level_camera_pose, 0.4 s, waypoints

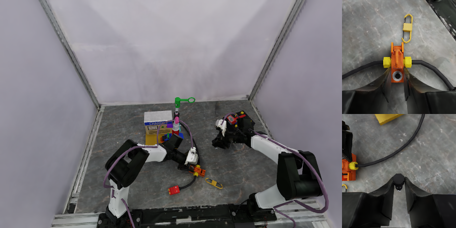R 234 789 471, -78 54 32, 39 1 92, 21. L 111 852 347, 85 43 -30, -34 4 -94, 24. Camera 893, -1 76 66, 100 2 0
R558697368422554532539501592021 L528713337585543470466504406024

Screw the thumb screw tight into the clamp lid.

R558697368422554532539501592000 L528713336585543470466502406036
